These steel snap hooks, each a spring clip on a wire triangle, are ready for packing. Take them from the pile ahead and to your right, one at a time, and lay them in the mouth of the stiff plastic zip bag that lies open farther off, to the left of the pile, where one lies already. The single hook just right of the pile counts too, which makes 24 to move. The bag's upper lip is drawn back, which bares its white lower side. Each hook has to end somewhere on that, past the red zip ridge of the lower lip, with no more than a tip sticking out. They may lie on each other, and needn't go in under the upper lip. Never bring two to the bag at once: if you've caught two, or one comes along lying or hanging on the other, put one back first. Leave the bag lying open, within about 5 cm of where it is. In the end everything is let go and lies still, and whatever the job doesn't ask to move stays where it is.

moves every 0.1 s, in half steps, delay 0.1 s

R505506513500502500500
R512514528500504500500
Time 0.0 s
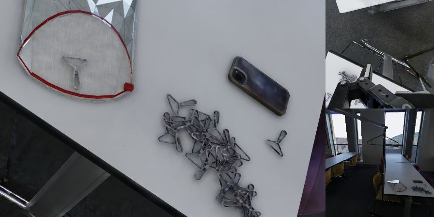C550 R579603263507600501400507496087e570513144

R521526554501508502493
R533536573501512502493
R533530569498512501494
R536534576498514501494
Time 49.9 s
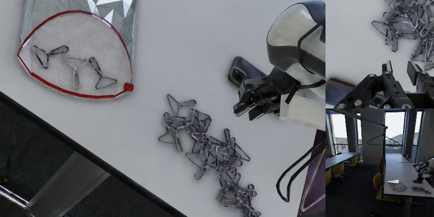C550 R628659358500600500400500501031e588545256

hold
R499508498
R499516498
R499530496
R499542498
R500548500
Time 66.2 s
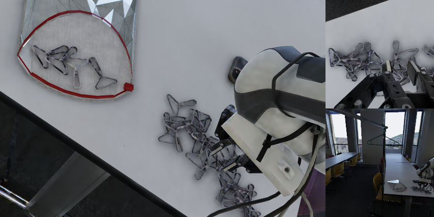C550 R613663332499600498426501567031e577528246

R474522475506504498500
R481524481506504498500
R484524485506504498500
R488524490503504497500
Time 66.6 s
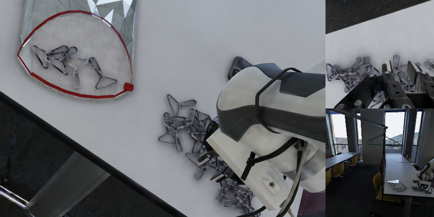C550 R610666328499600498426500567031e576527246

R492524494503504497500
R496524501503504497500
R499524504505504496500
R500526506505504496500
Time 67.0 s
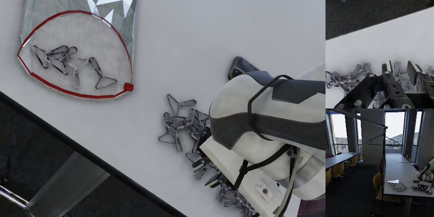C550 R608669326499600498426500567031e576527246

R500530506503504497500
R500528506504504499500
R501526508504504499500
R503522509505504496500
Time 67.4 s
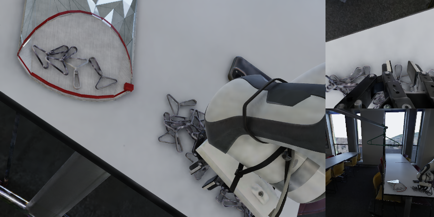C550 R608670326499600498426500567031e576528247

R503520509505504496500
R503516509503504497500
R503516508
R503514508
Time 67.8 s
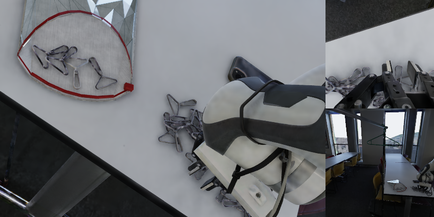C550 R608672326499600498426500567031e576528247

R503514509504504499500
R503512508
R500510506
R499506504
R499500504
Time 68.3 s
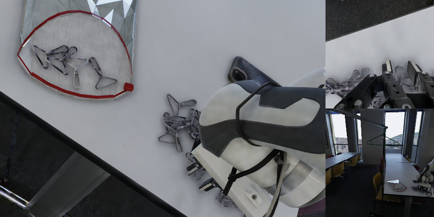C550 R608673326499600500427500568031e576529248

R501498504
R503496503
R503498501
hold
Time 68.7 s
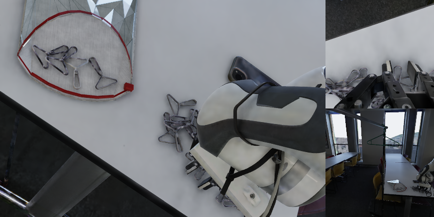C550 R608673327499600500427499568031e576530248

hold
hold
R501500497499500498469
R501500497499500498469
R499500498499500498473
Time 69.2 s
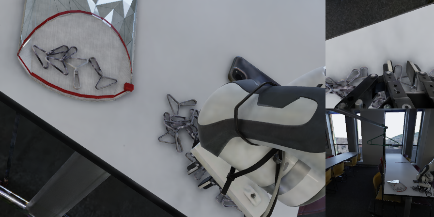C550 R608673327499600500427500569023e576530248

R499500498500500500483
R499500498500500500488
R501500497500500500488
R501500497500500500488
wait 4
R501490497
R501482497
R499462498
R498442501
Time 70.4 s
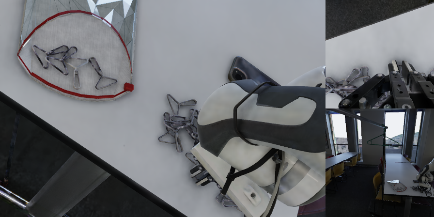C550 R609673327500600500427500569013e575529248

R492420518
R486408533
R483414548
R483430555
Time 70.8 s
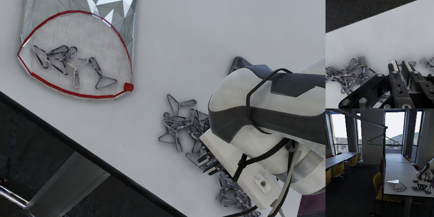C550 R608665331500600502428499569013e575527246

R488450551
R492466543
R496476536495498498490
R501484532495498498490
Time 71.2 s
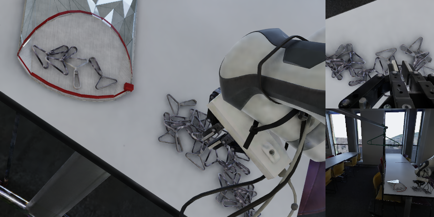C550 R606657339499600502428498569013e573526245

R501490527495498498490
R502492525495498498490
R502494523495498498490
R502492523
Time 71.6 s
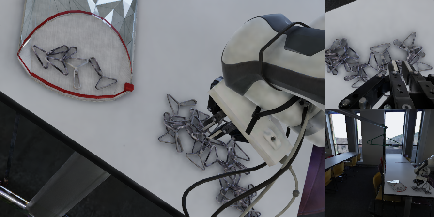C550 R605656342499600502428498569013e573527246

R502492523
R502492518
R502494512
R503496508
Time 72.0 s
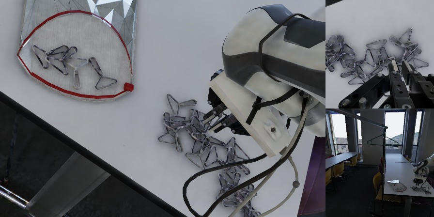C550 R605655345498600502428498569013e573528247

R503496503
R503496503
R503496501
R503498503
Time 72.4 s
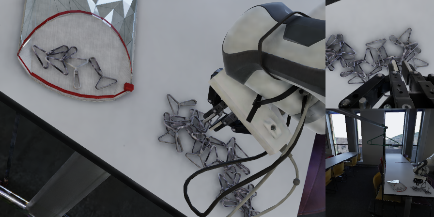C550 R605655345499600501427498569013e573529248

hold
hold
hold
hold
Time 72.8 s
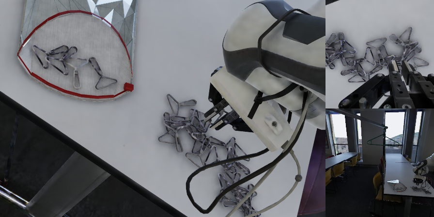C550 R605654346500600500427500568013e573529248

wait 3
R485500499500496500490
R470502500502490499490
R444504503502482499490
R422506502504474501490
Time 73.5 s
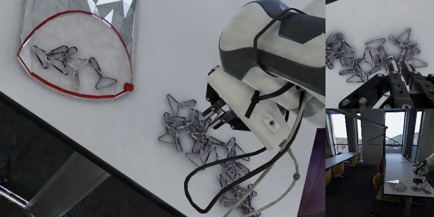C550 R603655346500600499426500567013e572529248

R405510502505468502490
R400512500507464502490
R408508499509464501490
R411506500509464501490
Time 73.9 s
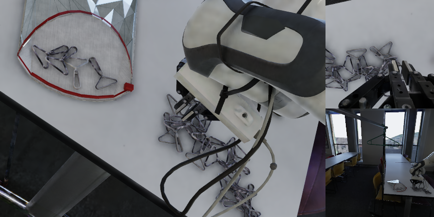C550 R590656348500600500418501557013e568530249

R411504502509462501490
R414502503509462501490
R414504514509462501490
R414506522509462501490
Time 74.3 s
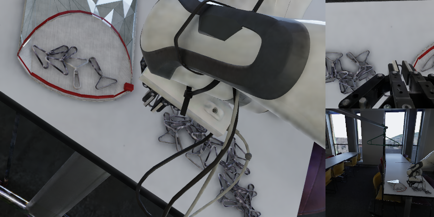C550 R576658349501600502410500543013e565530249

R416510528509464501490
R423514545511462500490
R428520560511462500490
R433522569509462501490
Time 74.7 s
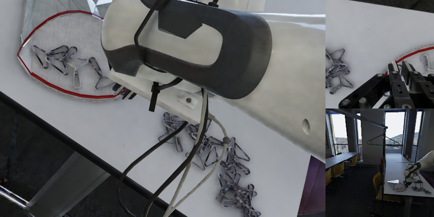C550 R563659352501600504404500527013e561531250

R447528583509466501490
R458534591507470502490
R471534585504476501490
R483538583503482501490
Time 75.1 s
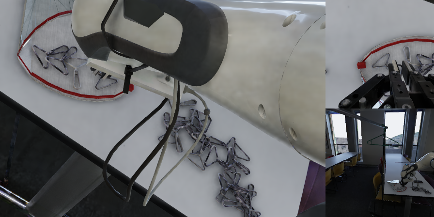C550 R556661361501600507401500515013e559537254

R491540582503488501490
R495536568501490504490
R497530556501492504490
R499522539501492504490
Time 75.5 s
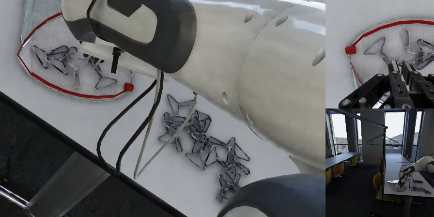C550 R554666371501600508401501510013e559547260

R501516525501494504490
R501508515501494504490
R501504510501494504490
R500500506501494504514
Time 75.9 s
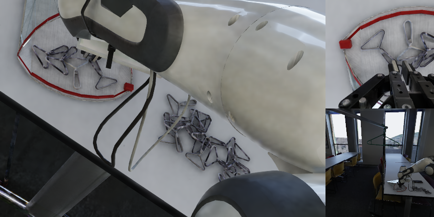C550 R554670375501600508400501510013e559553263

R500496506501494504512
R501496504501494504512
R501494504501494504500
R500482500499496504500
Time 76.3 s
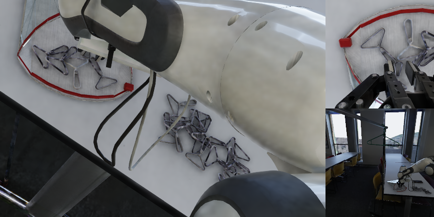C550 R554670375501600508400501509025e559553263

R499468496
R495454468
R495440438
R506440411497504503500
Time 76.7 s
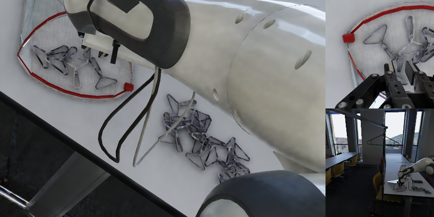C550 R555667376501600509400500508025e559552262

R521442393497510503500
R534446386498514505500
R528460407499514504500
R542470415499516504500
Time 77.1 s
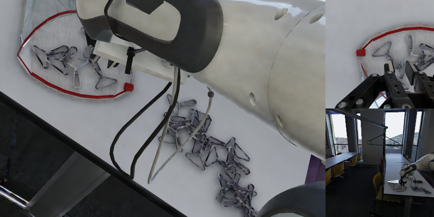C550 R558661366501600506401500510025e561541257

R553478422499518504500
R565482421499522504500
R552482437501518504500
R559482445502520506500
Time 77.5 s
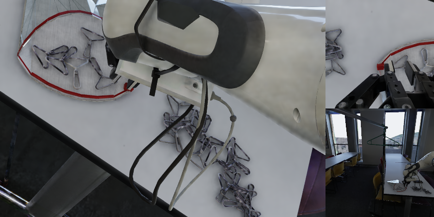C550 R567659357501600504401501516025e563534253

R563482450502520506500
R574484452502522506500
R558484460504518505500
R561486468504516505500
